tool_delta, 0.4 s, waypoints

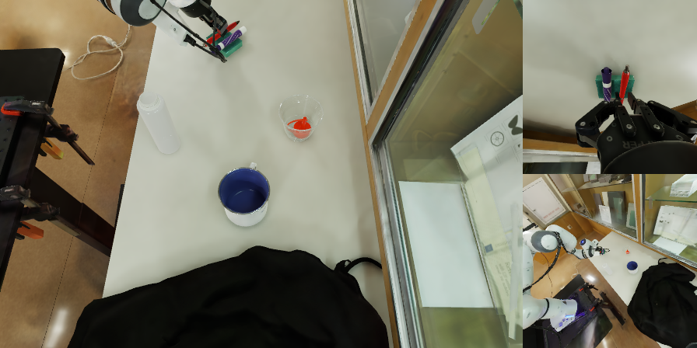R -117 657 762, 31 90 31, -70 0 71, 24. Camera 697, -1 89 45, 100 1 0

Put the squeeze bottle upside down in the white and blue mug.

R489495456502506499501
